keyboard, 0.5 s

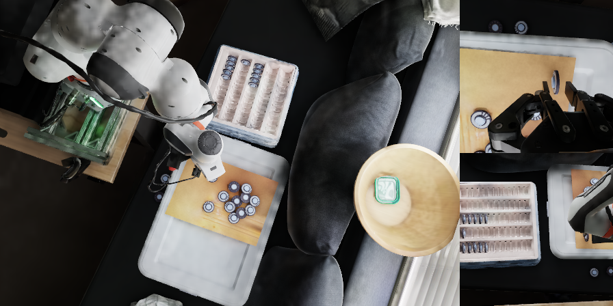R -110 1327 262, -16 99 5, 29 0 96, 32. Camera 1200, 0 98 22, 100 0 0

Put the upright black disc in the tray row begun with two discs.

> x32
